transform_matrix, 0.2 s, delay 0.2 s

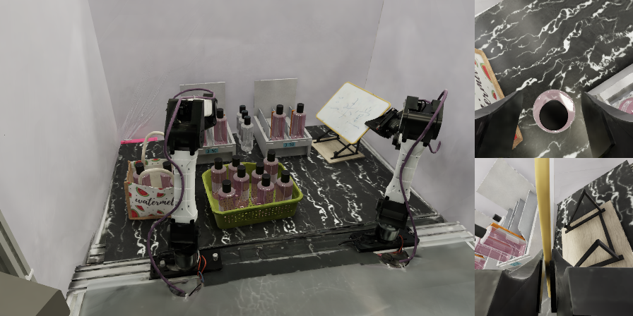R 422 -440 190, 99 17 -3, 10 -72 -69, 6. L 440 312 150, 42 73 -54, 87 -50 0, 66. Camera -653 264 776, 83 -14 -54, -16 -99 0
right matrix: 0.136 0.099 0.986 0.422 -0.677 -0.717 0.166 -0.440 0.723 -0.690 -0.031 0.190; gripper: 0.006
left matrix: 0.271 0.867 0.418 0.440 0.465 -0.498 0.732 0.312 0.843 -0.004 -0.538 0.150; gripper: 0.066

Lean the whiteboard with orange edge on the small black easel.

right matrix: 0.130 0.096 0.987 0.422 -0.678 -0.718 0.159 -0.442 0.724 -0.690 -0.028 0.192; gripper: 0.000
left matrix: 0.268 0.864 0.427 0.445 0.489 -0.504 0.712 0.313 0.830 0.018 -0.558 0.135
